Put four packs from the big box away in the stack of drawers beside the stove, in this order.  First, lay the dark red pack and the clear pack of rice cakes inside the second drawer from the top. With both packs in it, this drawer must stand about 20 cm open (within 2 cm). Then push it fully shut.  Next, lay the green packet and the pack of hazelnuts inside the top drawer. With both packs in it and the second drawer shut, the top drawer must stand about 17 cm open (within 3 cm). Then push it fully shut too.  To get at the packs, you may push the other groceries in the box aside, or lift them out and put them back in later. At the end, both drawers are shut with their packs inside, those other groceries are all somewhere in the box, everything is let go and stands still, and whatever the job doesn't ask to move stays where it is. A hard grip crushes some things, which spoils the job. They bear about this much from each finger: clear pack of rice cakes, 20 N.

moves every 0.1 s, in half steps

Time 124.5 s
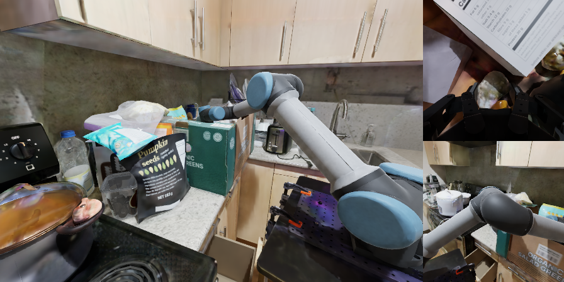C519 R506609496523596487424510435051

R499498502500500500509
R499498502500500500509
R499500502500500500509
R500500500500500500492
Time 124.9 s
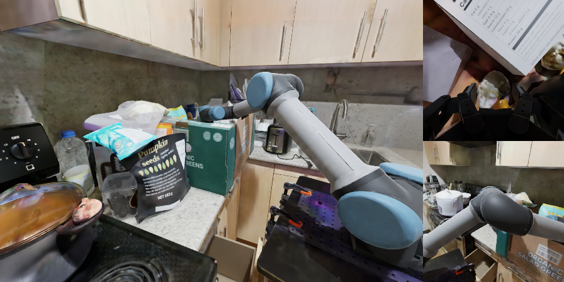C519 R506609496523596487424510435059

R500502500500500500490
R500502500500500500490
R500502500500500500490
hold
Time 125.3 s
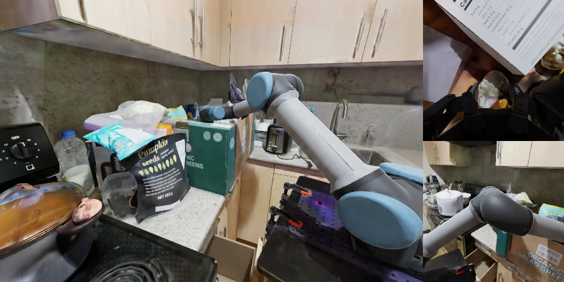C519 R506609496523596487424510435050

hold
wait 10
R501502498500500500509
R501500498500500500509
R501502498500500500509
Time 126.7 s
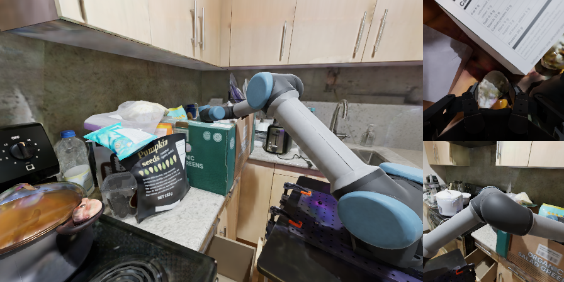C519 R506609496523596487424510435053

R501502498500500500509
R500500500500500500492
R500498500500500500490
R500498500500500500490
